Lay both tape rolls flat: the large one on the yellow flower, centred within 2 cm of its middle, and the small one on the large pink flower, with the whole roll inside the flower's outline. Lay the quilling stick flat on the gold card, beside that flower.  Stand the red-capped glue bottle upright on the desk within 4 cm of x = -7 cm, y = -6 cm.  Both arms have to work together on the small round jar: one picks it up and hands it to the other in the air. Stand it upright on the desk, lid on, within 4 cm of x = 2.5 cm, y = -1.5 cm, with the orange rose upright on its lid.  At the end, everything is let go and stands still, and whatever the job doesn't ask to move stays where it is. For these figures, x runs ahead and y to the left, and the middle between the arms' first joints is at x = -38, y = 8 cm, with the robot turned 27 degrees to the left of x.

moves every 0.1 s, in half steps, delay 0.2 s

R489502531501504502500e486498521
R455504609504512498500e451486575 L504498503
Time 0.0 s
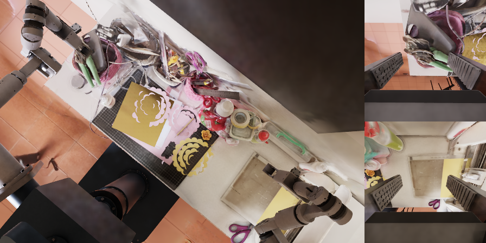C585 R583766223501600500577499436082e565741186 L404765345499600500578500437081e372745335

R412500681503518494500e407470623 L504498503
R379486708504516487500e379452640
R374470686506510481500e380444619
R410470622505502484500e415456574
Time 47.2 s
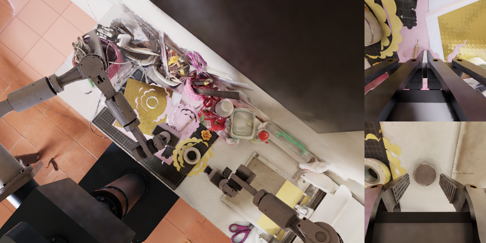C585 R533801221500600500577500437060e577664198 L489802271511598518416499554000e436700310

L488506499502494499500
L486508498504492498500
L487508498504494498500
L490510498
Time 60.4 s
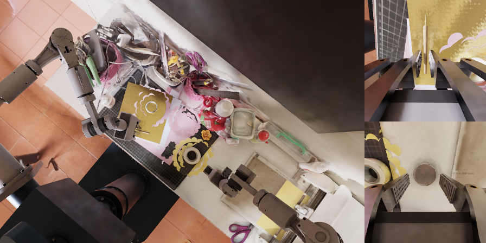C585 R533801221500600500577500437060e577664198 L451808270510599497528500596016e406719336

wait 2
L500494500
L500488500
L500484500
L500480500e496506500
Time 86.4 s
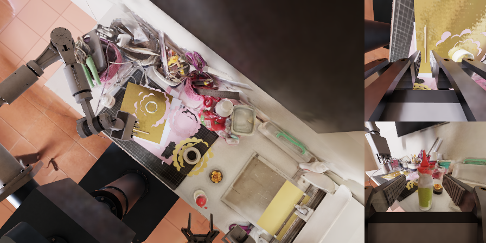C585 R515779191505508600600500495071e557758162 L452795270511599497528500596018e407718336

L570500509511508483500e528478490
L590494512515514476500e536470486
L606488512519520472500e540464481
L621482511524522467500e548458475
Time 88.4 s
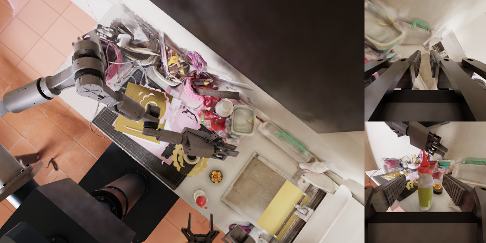C585 R515779191505508600600500495071e557758162 L547765248588543479513437424018e444668292

L518500552560528498500e502468456
L518494552551522498500e501476463
L516490548542516498500e500480470
L511492537529510499500e500486478
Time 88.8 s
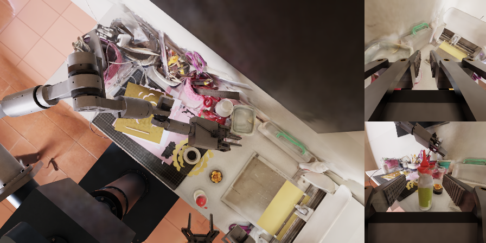C585 R515779191505508600600500495071e557758162 L551766257584551481490480402018e445661282

L507494521515506499500e500492487
L504496507506502499500e500496496
hold
hold
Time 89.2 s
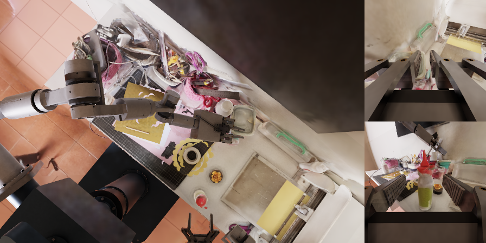C585 R515779191505508600600500495071e557758162 L553765263583554485483499401018e445658278

hold
hold
L503506501
L504512500
L506516499
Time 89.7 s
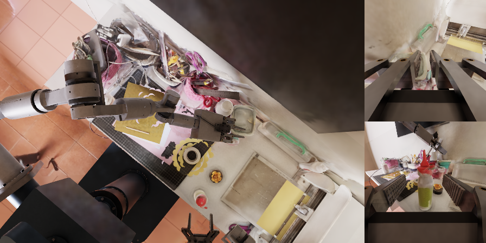C585 R515779191505508600600500495071e557758162 L553765264583554486483500401018e445658278

L506520499
L505522497
L508522498
L506520499e503522514
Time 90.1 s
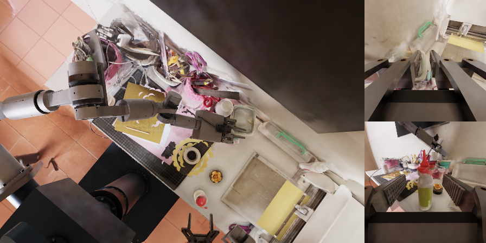C585 R515779191505508600600500495071e557758162 L555768263583554485483500401018e446662278

L504520498e503520514
L502516499
L502512499
L500510500
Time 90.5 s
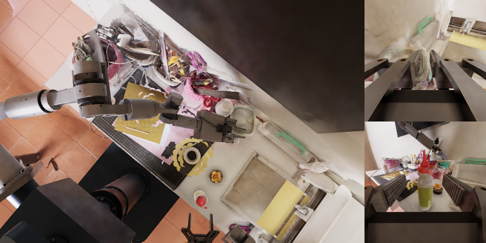C585 R515779191505508600600500495071e557758162 L556773264583554486483500401018e447666279

L500510500
L500506500500500500495
L500502500500500500495
L500500500500500500495
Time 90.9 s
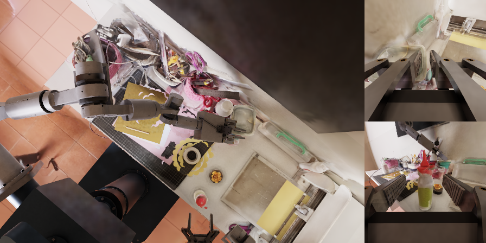C585 R515779191505508600600500495071e557758162 L556775263583554486483499401018e447668279

L500500500500500500495
L500500500500500500495
hold
hold
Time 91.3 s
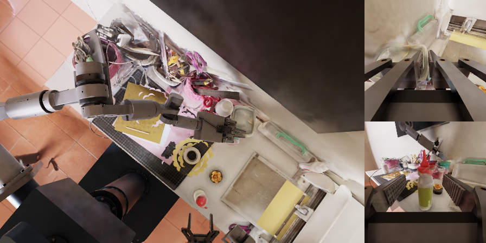C585 R515779191505508600600500495071e557758162 L556775263583554486483499401010e447668279

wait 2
L499500498
L499500494
L498500492
L497500490
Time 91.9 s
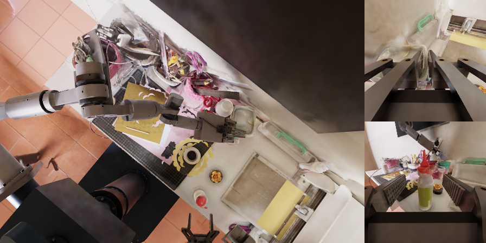C585 R515779191505508600600500495071e557758162 L556775263583554486483500401010e447668279

L497500490
L498500492
L500500496500500500511
L500500500500500500511
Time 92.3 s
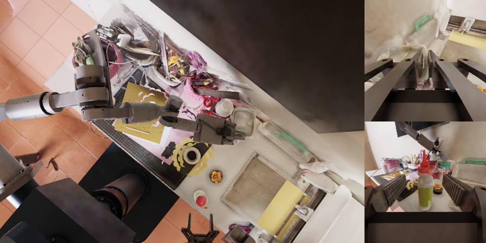C585 R515779191505508600600500495071e557758162 L555775261583554486483499401010e447668277

L500500500500500500509
hold
hold
hold
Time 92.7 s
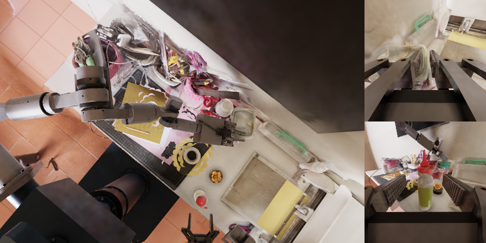C585 R515779191505508600600500495071e557758162 L555775261583554486483500401018e447668277

hold
L500494500
L500488500
L500482500
L498478501
L496476500
